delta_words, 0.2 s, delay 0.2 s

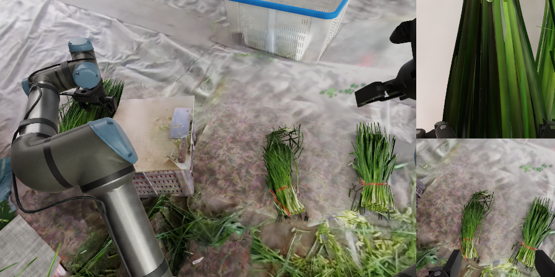R 329 442 406, -4 88 48, 99 -1 10, 88. L -536 748 714, -19 97 -18, -98 -18 4, 77. Camera 1046, -9 80 60, 99 11 0

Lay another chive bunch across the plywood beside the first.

L right 1 down 1 near 1 tipaway 0 open 11
